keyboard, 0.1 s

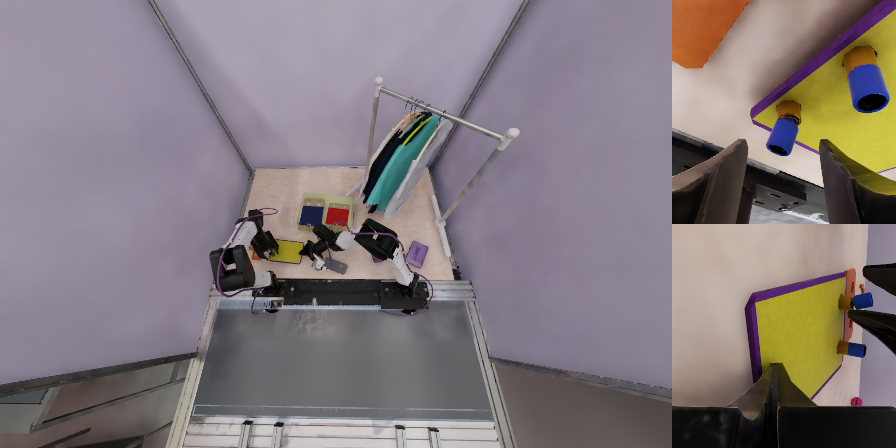R -202 943 337, -81 44 -40, -52 -85 12, 0. L -347 914 326, -4 100 -4, 80 6 59, 51. Camera 962, -3 88 47, 100 3 0

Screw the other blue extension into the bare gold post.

L> i1 q11
